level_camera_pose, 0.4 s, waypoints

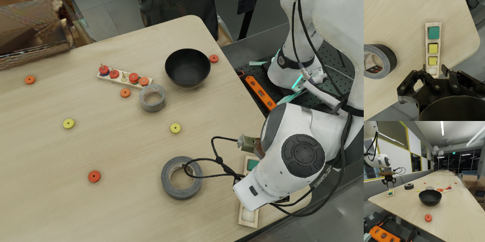R 198 730 136, 0 100 1, 96 0 -27, 53. Camera 795, 0 89 46, 100 0 0
R549683284500600501596500473053

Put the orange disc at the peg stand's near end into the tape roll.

R540671298500600500588500453052
